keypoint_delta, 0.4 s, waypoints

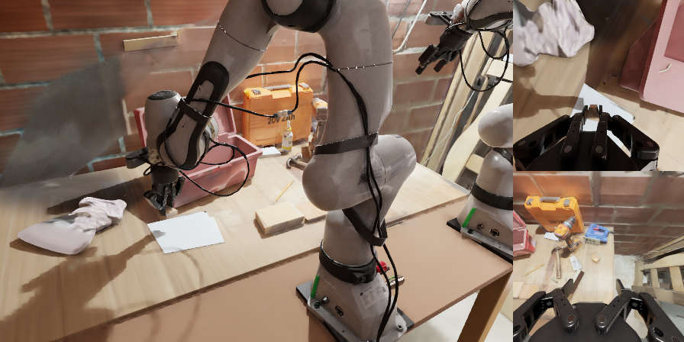R 580 249 1171, -23 87 42, 89 1 46, 90. L -264 567 817, -12 99 10, 56 -1 83, 27. Camera 633, 0 48 88, 100 0 0

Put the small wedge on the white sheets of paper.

R500500500 L502535500484500476514499521
